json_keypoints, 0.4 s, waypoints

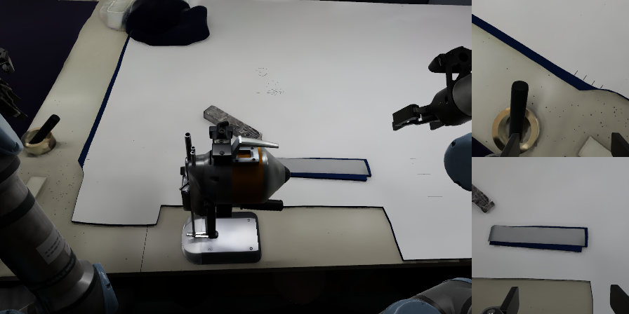R 379 -451 419, 47 2 -88, 2 -100 -1, 88. L 629 595 237, 18 -25 -95, -85 -52 -2, 87. Camera -120 -1 896, 65 -6 -76, -4 -100 5
{"right": {"points": [322.7, -452.7, 525.3, 377.7, -397.1, 419.6, 380.1, -504.7, 419.0]}, "left": {"points": [607.2, 625.1, 351.3, 582.9, 566.6, 236.1, 674.5, 622.8, 238.4]}}

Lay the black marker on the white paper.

{"left": {"points": [718.8, 675.5, 284.2, 670.4, 636.2, 168.4, 776.2, 654.9, 167.7]}}
